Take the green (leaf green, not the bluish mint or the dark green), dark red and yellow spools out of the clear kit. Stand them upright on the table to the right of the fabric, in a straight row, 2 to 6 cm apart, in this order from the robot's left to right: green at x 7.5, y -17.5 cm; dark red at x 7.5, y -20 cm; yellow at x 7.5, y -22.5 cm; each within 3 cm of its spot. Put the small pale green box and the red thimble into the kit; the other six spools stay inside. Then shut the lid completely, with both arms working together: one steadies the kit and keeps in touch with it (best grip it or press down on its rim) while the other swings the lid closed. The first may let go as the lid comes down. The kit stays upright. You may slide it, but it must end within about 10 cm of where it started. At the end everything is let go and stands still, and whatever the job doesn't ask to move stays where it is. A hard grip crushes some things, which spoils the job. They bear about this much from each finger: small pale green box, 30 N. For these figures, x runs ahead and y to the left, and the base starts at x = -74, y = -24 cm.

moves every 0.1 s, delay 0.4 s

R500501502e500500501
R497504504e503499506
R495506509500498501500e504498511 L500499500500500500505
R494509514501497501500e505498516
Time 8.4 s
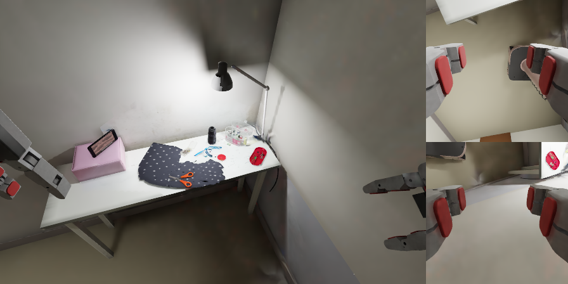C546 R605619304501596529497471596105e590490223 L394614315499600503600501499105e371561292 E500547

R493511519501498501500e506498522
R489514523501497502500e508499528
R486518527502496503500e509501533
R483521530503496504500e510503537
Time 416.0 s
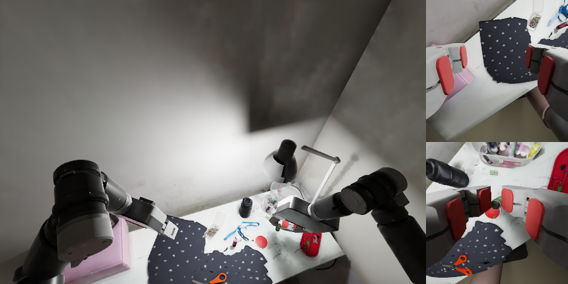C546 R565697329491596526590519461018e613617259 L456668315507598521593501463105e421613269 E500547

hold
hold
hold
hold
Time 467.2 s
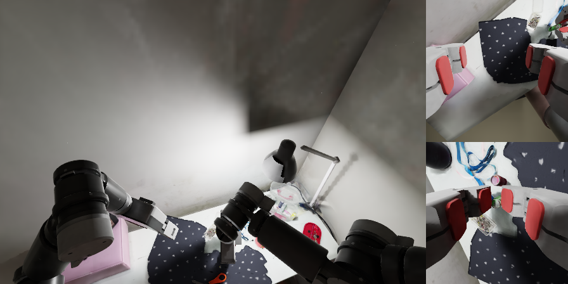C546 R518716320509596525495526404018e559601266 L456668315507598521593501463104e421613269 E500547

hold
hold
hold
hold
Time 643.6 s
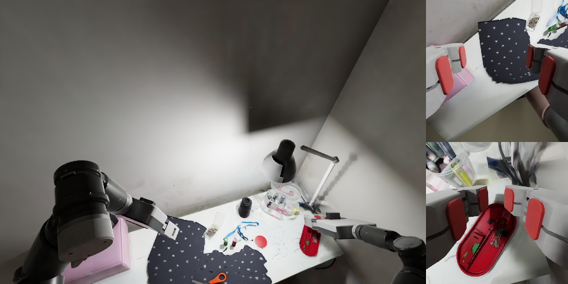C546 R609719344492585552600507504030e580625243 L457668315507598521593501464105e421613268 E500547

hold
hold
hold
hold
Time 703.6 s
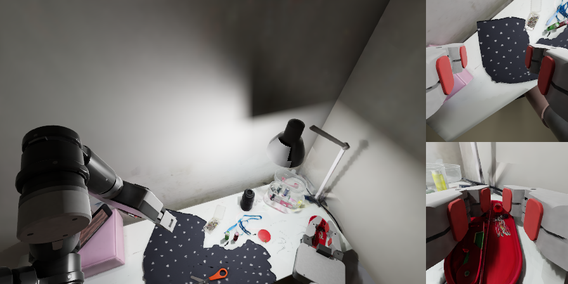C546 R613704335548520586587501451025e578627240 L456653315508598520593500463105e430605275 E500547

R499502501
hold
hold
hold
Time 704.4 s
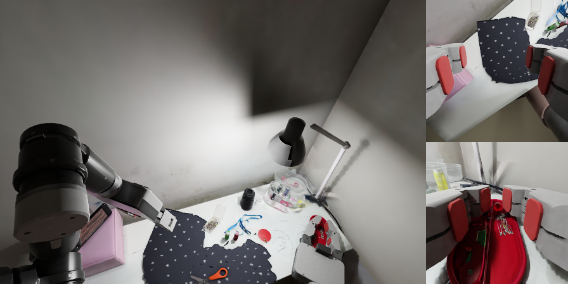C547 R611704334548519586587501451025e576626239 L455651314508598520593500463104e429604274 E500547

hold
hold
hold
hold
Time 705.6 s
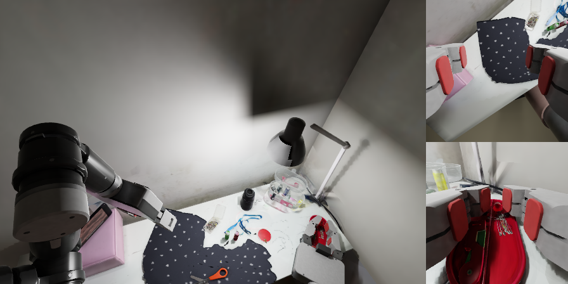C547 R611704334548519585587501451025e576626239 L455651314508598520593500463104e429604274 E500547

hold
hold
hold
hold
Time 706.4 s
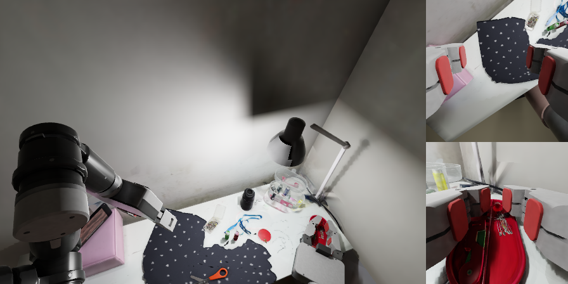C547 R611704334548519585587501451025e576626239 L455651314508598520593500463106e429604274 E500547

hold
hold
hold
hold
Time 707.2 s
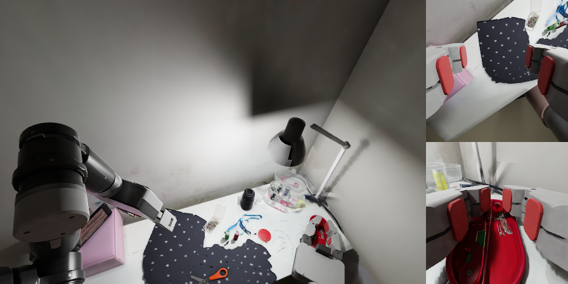C547 R611704334548519585587501451025e576626239 L455651314508598520593500463105e429604274 E500547

R500500500500500500495
R500501500500500500495
hold
hold
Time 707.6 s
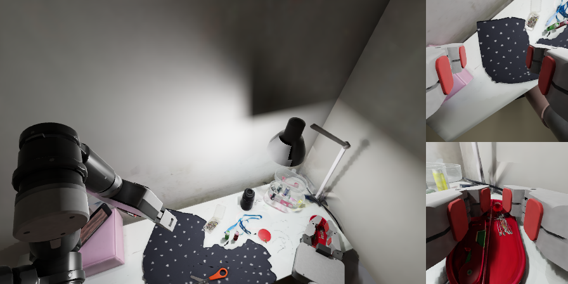C547 R611704334548519585587501451025e576626239 L455651314508598520593500463106e429604274 E500547

hold
hold
hold
hold
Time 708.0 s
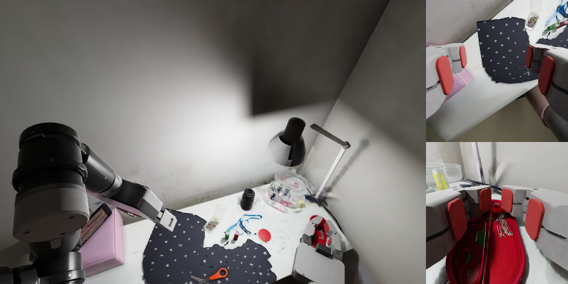C547 R611704334548519585587501451019e576626239 L455651314508598520593500463104e429604274 E500547

hold
hold
hold
hold
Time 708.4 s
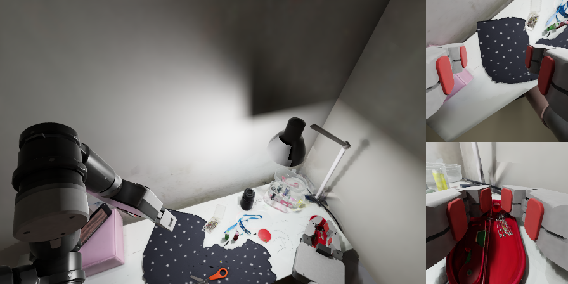C547 R611704334548519585587501451019e576626239 L455651314508598520593500463105e429604274 E500547

hold
hold
hold
hold
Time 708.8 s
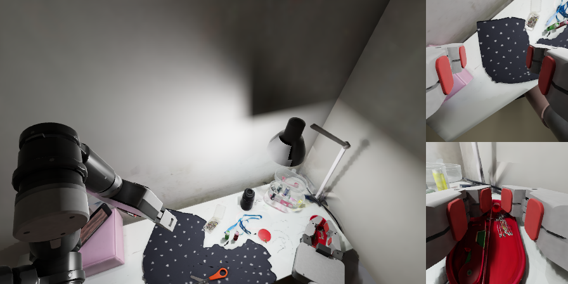C547 R611704334548519585587501451019e576626239 L455651314508598520593500463106e429604274 E500547

hold
hold
hold
hold
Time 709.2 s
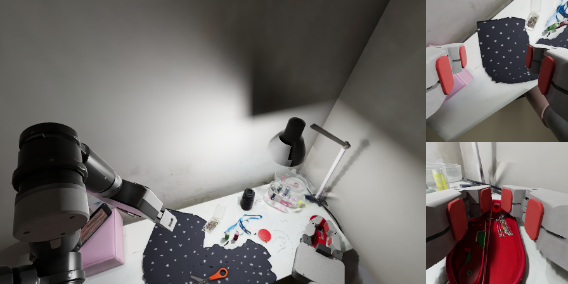C547 R611704334548519585587501451019e576626239 L455651314508598520593500463104e429604274 E500547

hold
hold
hold
hold
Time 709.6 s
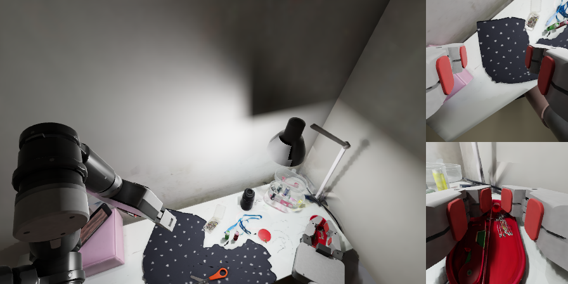C547 R611704334548519585587501451019e576626239 L455651314508598520593500463105e429604274 E500547

hold
hold
hold
hold
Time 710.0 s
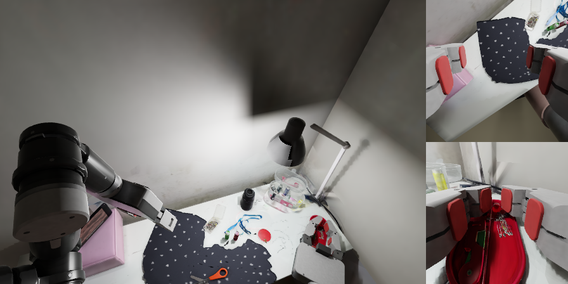C547 R611704334548519585587501451019e576626239 L455651314508598520593500463105e429604274 E500547

hold
hold
hold
hold
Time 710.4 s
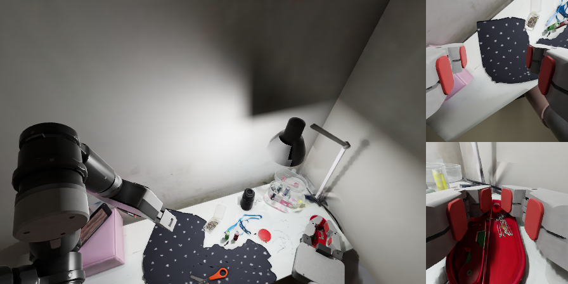C547 R611704334548519585587501451019e576626239 L455651314508598520593500463104e429604274 E500547

hold
hold
hold
hold
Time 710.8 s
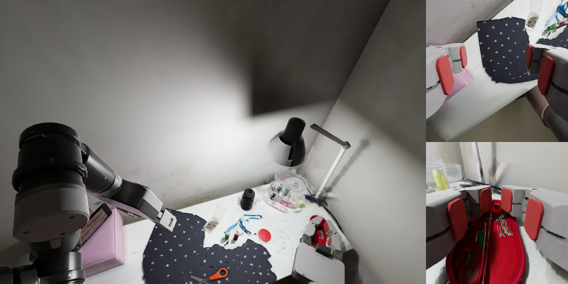C547 R611704334548519585587501451019e576626239 L455651314508598520593500463105e429604274 E500547

hold
hold
hold
hold
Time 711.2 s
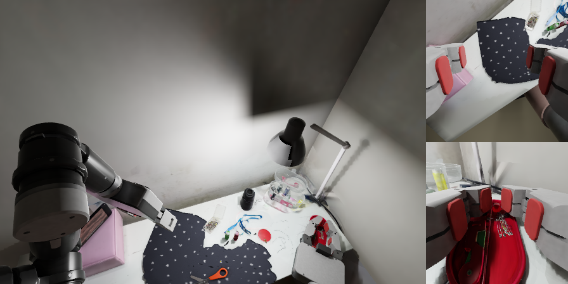C547 R611704334548519585587501451019e576626239 L455651314508598520593500463105e429604274 E500547

hold
hold
hold
hold
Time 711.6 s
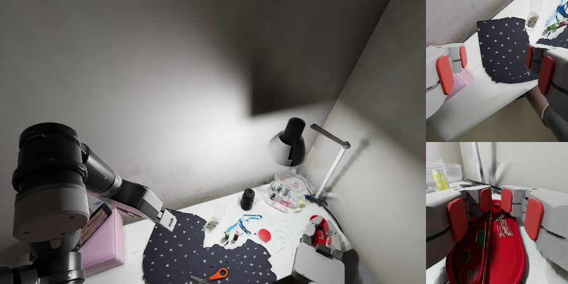C547 R611704334548519585587501451019e576626239 L455651314508598520593500463104e429604274 E500547

hold
hold
hold
hold
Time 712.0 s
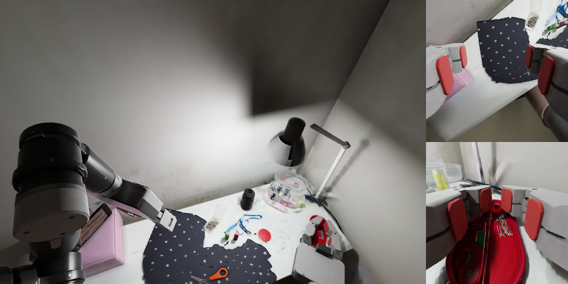C547 R611704334548519585587501451019e576626239 L455651314508598520593500463105e429604274 E500547

hold
hold
hold
hold
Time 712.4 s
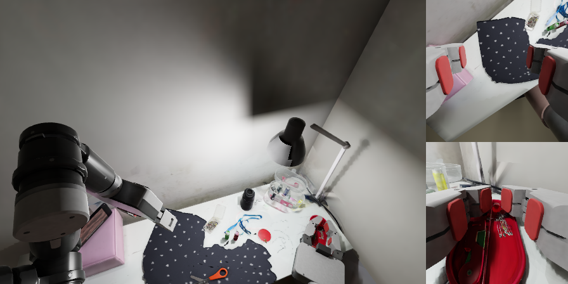C547 R611704334548519585587501451019e576626239 L455651314508598520593500463105e429604274 E500547

hold
hold
hold
hold
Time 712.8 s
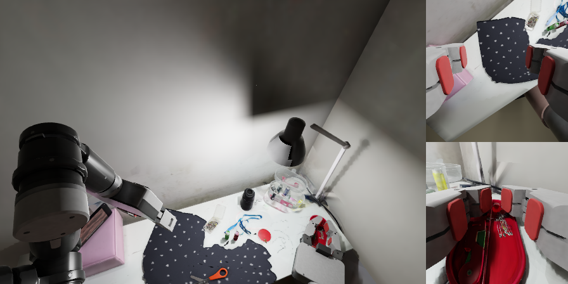C547 R611704334548519585587501451019e576626239 L455651314508598520593500463104e429604274 E500547

hold
hold
hold
hold
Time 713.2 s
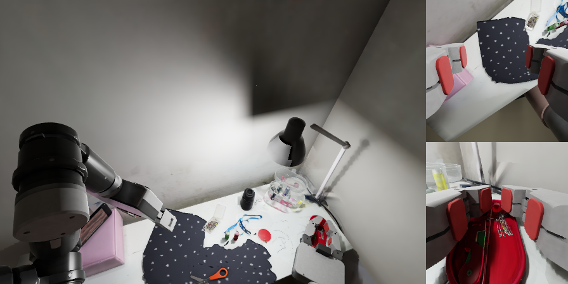C547 R611704334548519585587501451019e576626239 L455651314508598520593500463105e429604274 E500547

hold
hold
hold
hold
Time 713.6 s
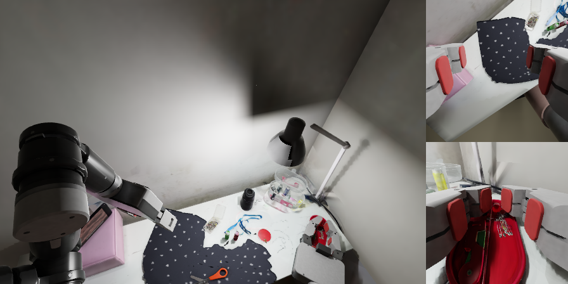C547 R611704334548519585587501451019e576626239 L455651314508598520593500463105e429604274 E500547

hold
hold
hold
hold
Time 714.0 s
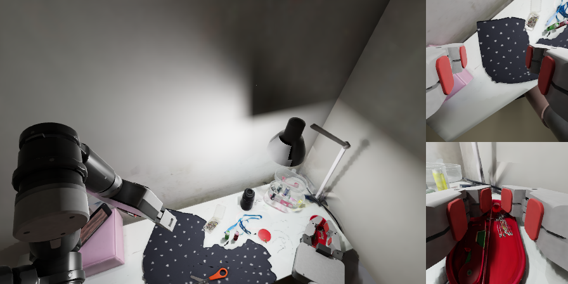C547 R611704334548519585587501451019e576626239 L455651314508598520593500463104e429604274 E500547

hold
hold
hold
hold
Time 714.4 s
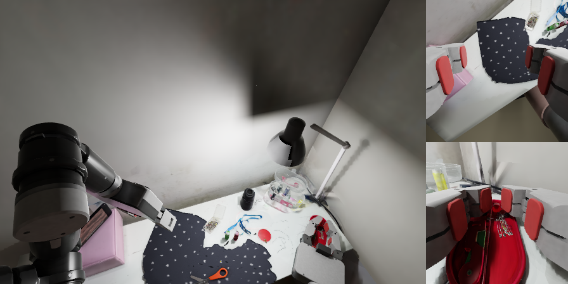C547 R611704334548519585587501451019e576626239 L455651314508598520593500463105e429604274 E500547

hold
hold
hold
hold
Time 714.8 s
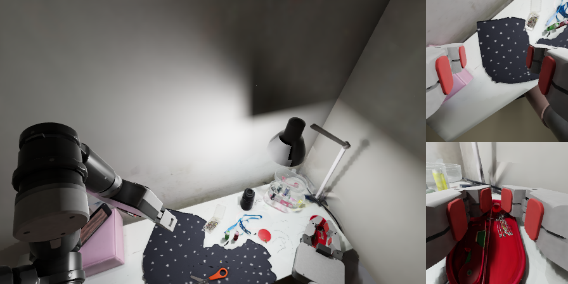C547 R611704334548519585587501451019e576626239 L455651314508598520593500463105e429604274 E500547

hold
hold
hold
hold
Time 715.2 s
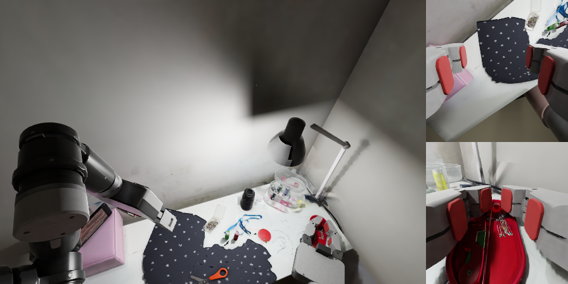C547 R611704334548519585587501451019e576626239 L455651314508598520593500463104e429604274 E500547

hold
hold
hold
hold
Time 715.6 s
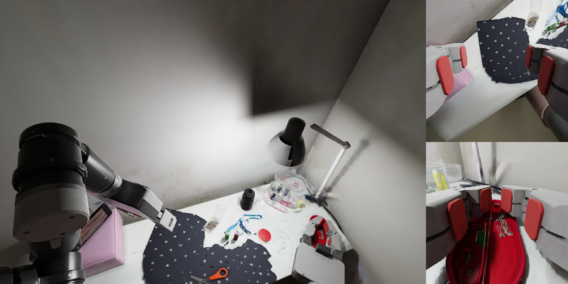C547 R611704334548519585587501451019e576626239 L455651314508598520593500463105e429604274 E500547

hold
hold
hold
hold
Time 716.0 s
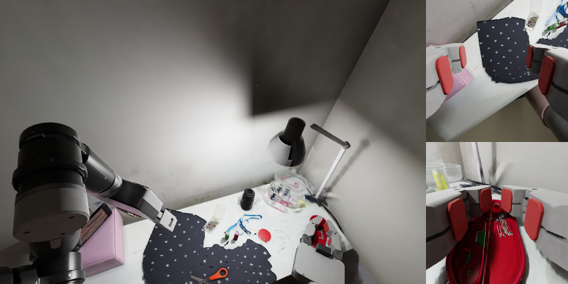C547 R611704334548519585587501451019e576626239 L455651314508598520593500463106e429604274 E500547

hold
hold
hold
hold
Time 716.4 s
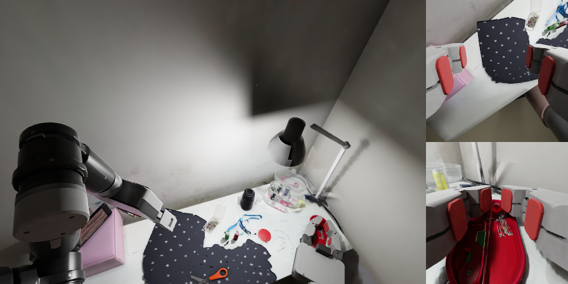C547 R611704334548519585587501451019e576626239 L455651314508598520593500463104e429604274 E500547

hold
hold
hold
hold
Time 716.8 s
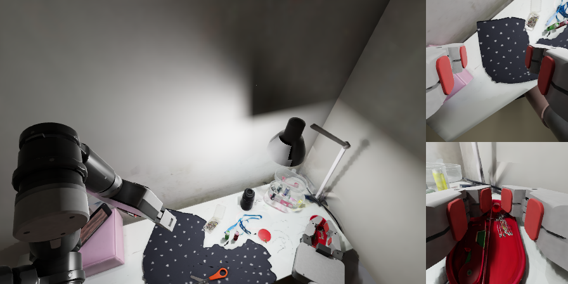C547 R611704334548519585587501451019e576626239 L455651314508598520593500463105e429604274 E500547

hold
hold
hold
hold
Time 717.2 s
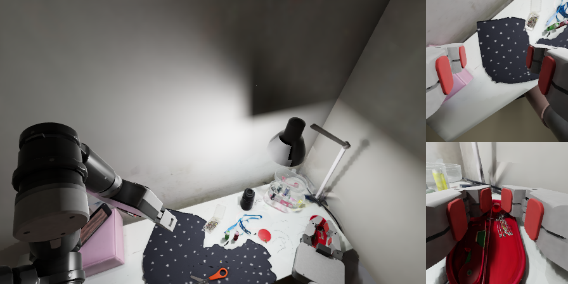C547 R611704334548519585587501451019e576626239 L455651314508598520593500463105e429604274 E500547

hold
hold
hold
hold
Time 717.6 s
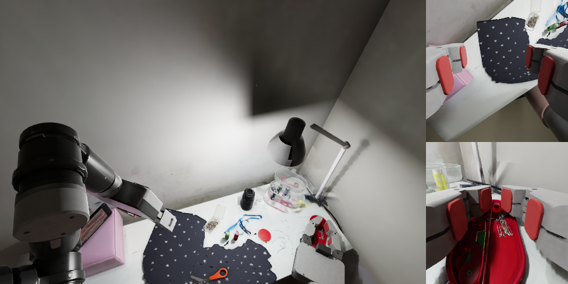C547 R611704334548519585587501451019e576626239 L455651314508598520593500463104e429604274 E500547

R500499500
R500498500
R500498500
R500498500
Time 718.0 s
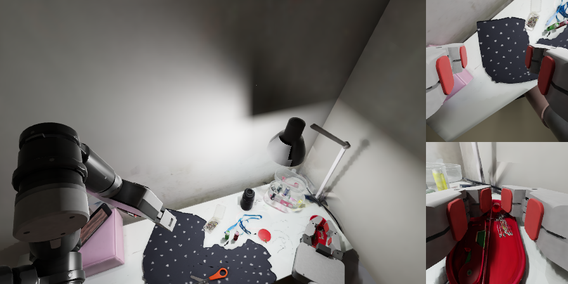C547 R611704334548519585587501451019e576626239 L455651314508598520593500463105e429604274 E500547

hold
hold
hold
Re505502508
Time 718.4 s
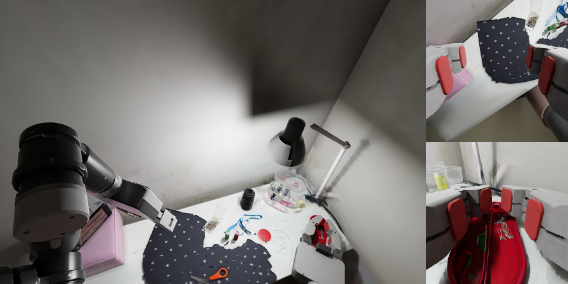C547 R611702335548518586587501451019e576626238 L455651314508598520593500463105e429604274 E500547

Re507502512
R501502501e498501508
R498500503e490500503
R497501502e488500501
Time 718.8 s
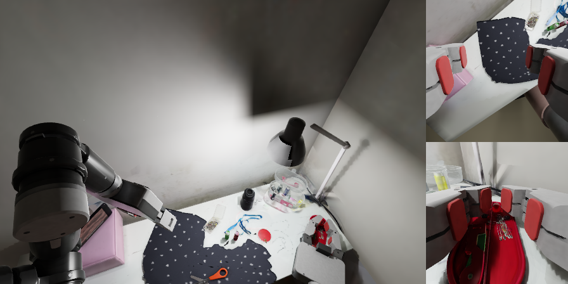C547 R610702334549519585587501450019e574626235 L455651314508598520593500463104e429604274 E500547

R497501501e488500502
R497501501e487500502
R497501502e487500501
Re488500502
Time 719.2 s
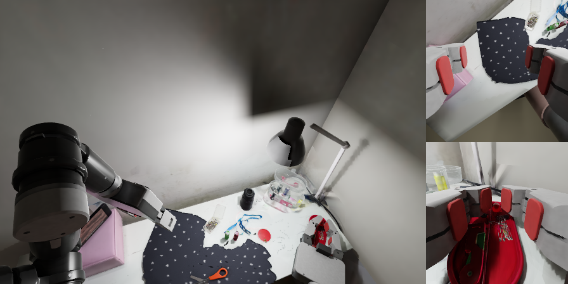C547 R611702334548519585587501451019e578626237 L455651314508598520593500463105e429604274 E500547

Re489500504
Re489500505
Re489500505
Re489500505
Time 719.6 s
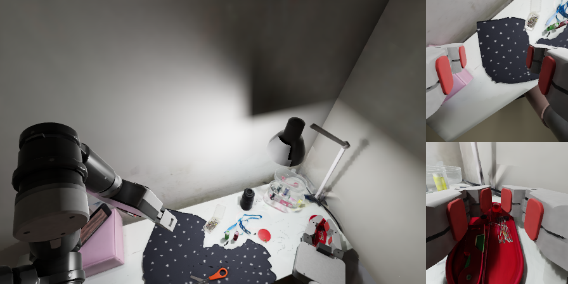C547 R611702335548519586587501451019e578626237 L455651314508598520593500463105e429604274 E500547

Re489500505
Re490500505
Re490500505
Re490500505
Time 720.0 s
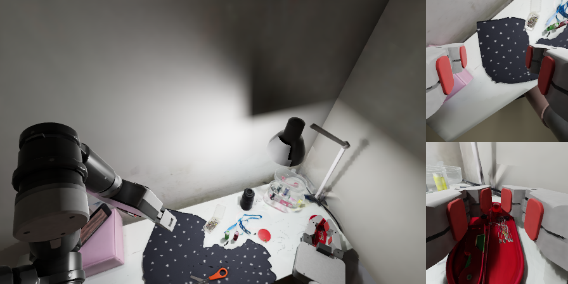C547 R611702335548519586587501451019e578626236 L455651314508598520593500463104e429604274 E500547

Re490500505
Re490500505
Re490500505
Re490500506
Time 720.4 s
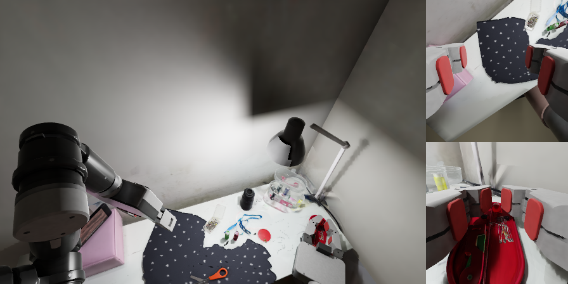C547 R611702335548519586587501451019e578626236 L455651314508598520593500463105e429604274 E500547

Re490500506
Re490500505
Re490500505
Re490500505
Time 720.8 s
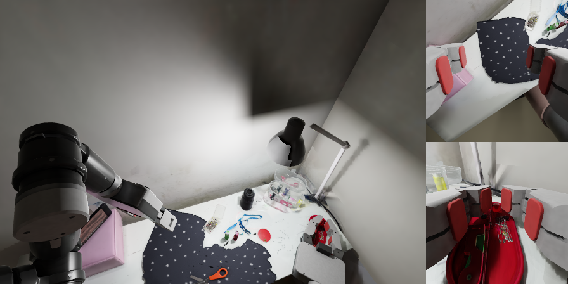C547 R611702335548519586587501451019e578626236 L455651314508598520593500463105e429604274 E500547

Re490500505
Re490500505
Re490500505
Re490500506
